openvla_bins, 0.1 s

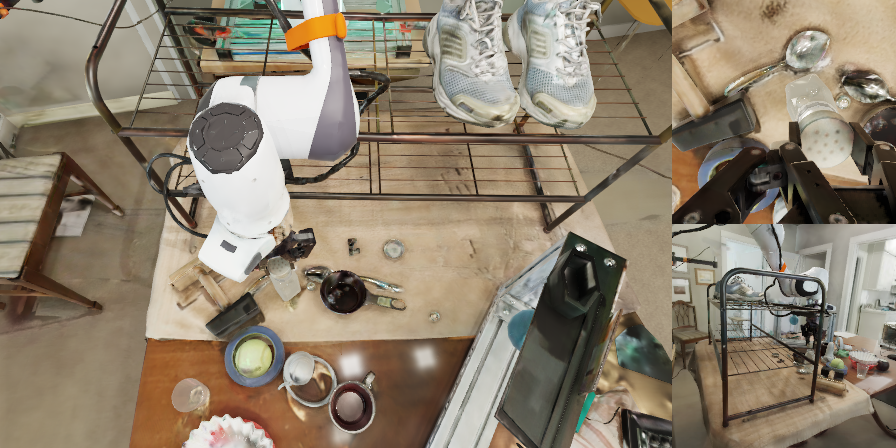R -100 73 640, 0 46 89, 97 -23 12, 40. Camera 739, 0 -45 -89

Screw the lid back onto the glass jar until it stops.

128 128 128 128 128 128 0
